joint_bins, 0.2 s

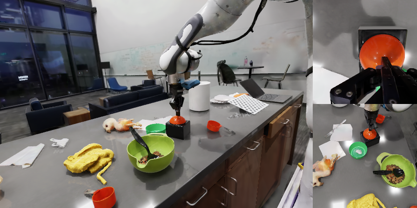R joints -4 10 -7 -118 1 128 -26, 565 -112 124, -2 -1 -100, -24 97 0, 0. Camera 27 487 397, 74 -62 -25, -66 -75 -8

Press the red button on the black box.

128 128 128 128 128 128 128 1
